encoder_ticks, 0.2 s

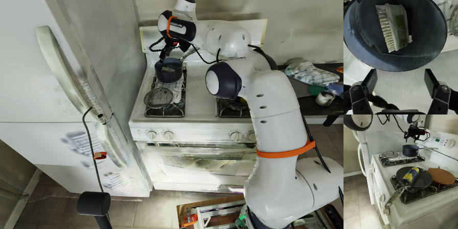R joints 9 47 10 -53 13 119 -51, 807 273 171, 23 40 -89, -86 51 1, 74. Camera -149 286 700, 69 -1 -72, -11 -99 -9
2147,2582,2156,1448,2199,3404,1472,74

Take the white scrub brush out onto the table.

2146,2586,2157,1451,2203,3407,1468,75
